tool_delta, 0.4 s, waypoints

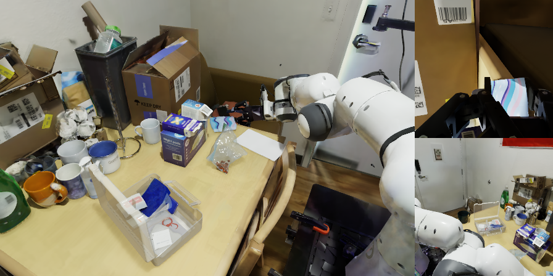R 108 659 1059, -94 25 25, 24 97 -7, 42. Camera 673, 0 60 80, 100 0 0

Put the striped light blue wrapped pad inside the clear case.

R500501508501500500458
